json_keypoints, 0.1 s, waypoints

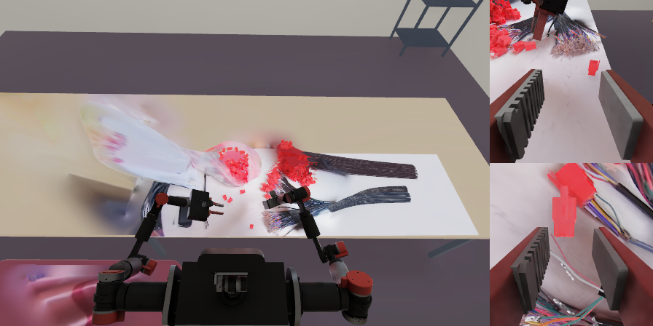R 524 -189 41, 39 16 -91, 39 -92 1, 27. L 434 79 131, 0 -92 -38, -100 0 0, 34. Camera -121 -21 1331, 57 -1 -82, 0 -100 2
{"right": {"points": [477.0, -207.8, 149.9, 514.7, -167.0, 40.9, 533.0, -210.5, 41.2]}, "left": {"points": [434.2, 190.0, 177.3, 406.6, 79.4, 131.1, 460.8, 79.2, 131.0]}}

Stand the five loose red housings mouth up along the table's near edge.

{"right": {"points": [478.1, -207.9, 150.3, 514.6, -166.8, 41.0, 533.6, -210.8, 41.3]}, "left": {"points": [434.7, 190.4, 177.4, 407.3, 79.9, 130.7, 461.1, 79.8, 130.5]}}
